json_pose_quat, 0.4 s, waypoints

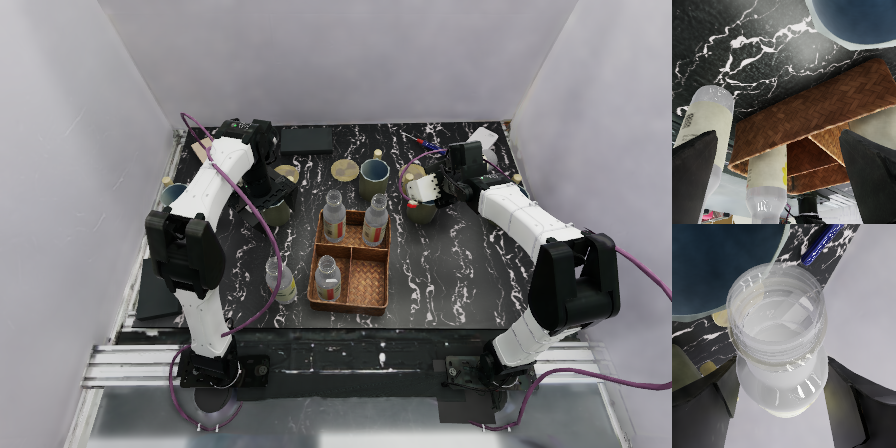R 466 -259 145, 68 3 -73, 68 35 64, 59. L 332 199 144, -2 0 -100, 76 -65 -2, 90. Camera -98 44 853, 50 1 -86, 1 -100 -1
{"right": {"position": [0.466, -0.259, 0.145], "rotation": [0.291, 0.528, 0.767, 0.220], "gripper": 0.059}, "left": {"position": [0.332, 0.199, 0.144], "rotation": [0.007, -0.907, -0.420, 0.011], "gripper": 0.090}}

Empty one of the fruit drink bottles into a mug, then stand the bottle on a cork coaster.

{"right": {"position": [0.466, -0.270, 0.179], "rotation": [0.427, 0.487, 0.743, 0.167], "gripper": 0.019}, "left": {"gripper": 0.091}}
